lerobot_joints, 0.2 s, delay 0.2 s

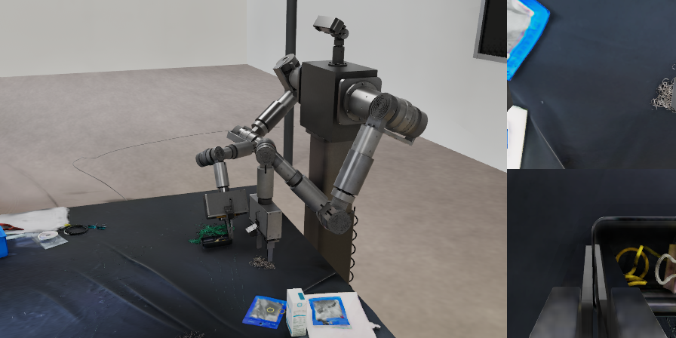R joints 148 -110 -119 -38 39 79 -56, 473 140 32, 1 50 -86, 100 -2 0, 1. L joints -117 -86 106 -111 -12 134 -22, 458 429 121, 2 3 -100, 1 -100 -3, 80. Camera 946 1677 872, -32 -88 -34, -94 34 0
{"right_j1.pos": 147.8, "right_j2.pos": -110.4, "right_j3.pos": -119.0, "right_j4.pos": -37.6, "right_j5.pos": 39.2, "right_j6.pos": 79.0, "right_j7.pos": -56.4, "right_grip.pos": 2, "left_j1.pos": -116.6, "left_j2.pos": -86.1, "left_j3.pos": 106.0, "left_j4.pos": -110.8, "left_j5.pos": -12.3, "left_j6.pos": 134.3, "left_j7.pos": -21.9, "left_grip.pos": 100}

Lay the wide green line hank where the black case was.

{"right_j1.pos": 148.0, "right_j2.pos": -110.6, "right_j3.pos": -119.2, "right_j4.pos": -36.8, "right_j5.pos": 39.1, "right_j6.pos": 79.0, "right_j7.pos": -56.7, "right_grip.pos": 22, "left_j1.pos": -116.9, "left_j2.pos": -86.0, "left_j3.pos": 105.9, "left_j4.pos": -110.6, "left_j5.pos": -12.4, "left_j6.pos": 134.3, "left_j7.pos": -21.8, "left_grip.pos": 100}
